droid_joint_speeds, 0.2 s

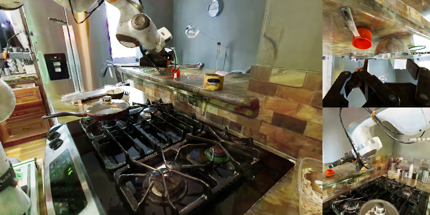R joints -127 -23 143 -101 95 157 -92, 750 278 269, 67 52 -52, -60 80 3, 74. Camera 177 -539 384, 52 77 -36, 83 -56 -2

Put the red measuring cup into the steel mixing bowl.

[-0.10, -0.11, -0.01, 0.17, 0.18, 0.06, 0.17, 0.17]
